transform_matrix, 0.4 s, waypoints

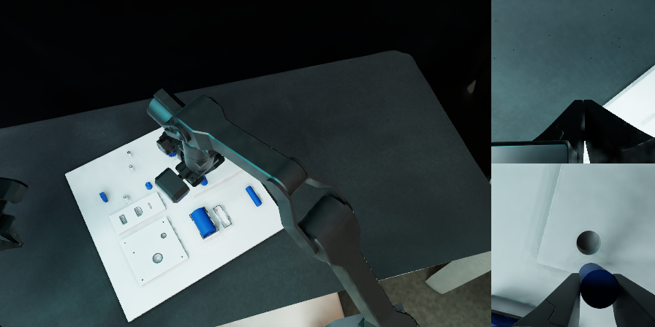R 410 19 75, 13 8 -99, 55 -84 1, 13. L 321 370 129, -6 -21 -98, 89 -46 4, 0. Camera 20 -1 807, 47 -10 -88, -23 -97 -2
right matrix: 0.828 0.546 0.130 0.410 0.541 -0.838 0.079 0.019 0.152 0.005 -0.988 0.075; gripper: 0.013
left matrix: 0.458 0.887 -0.063 0.321 0.863 -0.460 -0.210 0.370 -0.215 0.041 -0.976 0.129; gripper: 0.000

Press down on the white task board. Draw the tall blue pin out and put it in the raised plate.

right matrix: 0.828 0.545 0.131 0.415 0.539 -0.839 0.079 0.023 0.153 0.005 -0.988 0.070; gripper: 0.000
left matrix: 0.458 0.887 -0.064 0.321 0.863 -0.460 -0.210 0.370 -0.215 0.041 -0.976 0.129
